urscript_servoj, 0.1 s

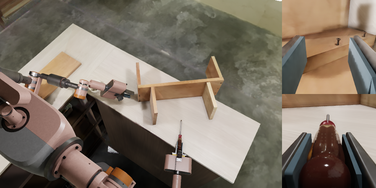R joints 87 -52 -102 -65 -14 -40 47, 449 -465 20, 90 43 -7, 43 -90 0, 22. L joints -117 -90 165 -94 2 55 53, 499 -82 153, 52 -60 -61, -40 46 -79, 32. Camera -19 -521 1362, 40 28 -87, 57 -82 0
servoj([1.5257, -0.9112, -1.7860, -1.1361, -0.2453, -0.6932, 0.8181]) # right
rq_move(182) # right
servoj([-2.0434, -1.5643, 2.8881, -1.6427, 0.0299, 0.9517, 0.9307]) # left
rq_move(149) # left

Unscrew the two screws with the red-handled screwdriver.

servoj([1.5395, -0.9260, -1.7878, -1.0960, -0.2468, -0.7204, 0.8068]) # right
rq_move(255) # right
servoj([-1.9832, -1.6196, 2.8179, -1.5661, 0.0491, 0.9058, 1.0359]) # left
rq_move(154) # left
